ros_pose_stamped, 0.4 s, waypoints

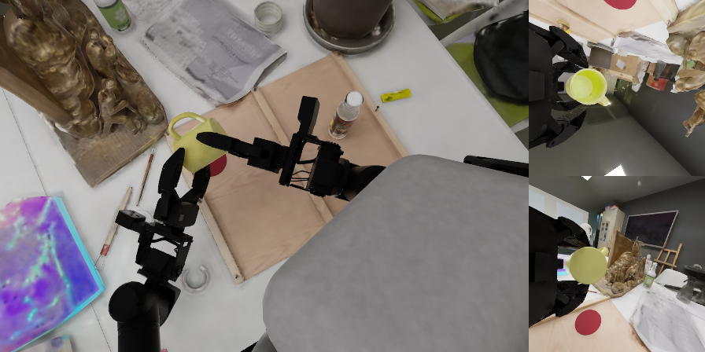R 435 55 230, 71 66 -24, 0 -35 -94, 79. L 431 84 222, 70 -67 24, 0 34 94, 91. Camera 155 62 898, 23 -11 -97, -45 -89 0
right_pose: {position: {x: 0.4354, y: 0.0553, z: 0.2303}, orientation: {x: -0.758, y: 0.220, z: -0.315, w: 0.528}}
right_gripper: {position: 0.0789}
left_pose: {position: {x: 0.4314, y: 0.0837, z: 0.2221}, orientation: {x: 0.530, y: 0.311, z: 0.220, w: 0.758}}
left_gripper: {position: 0.0911}

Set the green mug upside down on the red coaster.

right_pose: {position: {x: 0.4353, y: 0.0554, z: 0.2307}, orientation: {x: -0.758, y: 0.220, z: -0.315, w: 0.528}}
right_gripper: {position: 0.0501}
left_pose: {position: {x: 0.4148, y: 0.1227, z: 0.2071}, orientation: {x: 0.529, y: 0.311, z: 0.220, w: 0.758}}
left_gripper: {position: 0.0924}
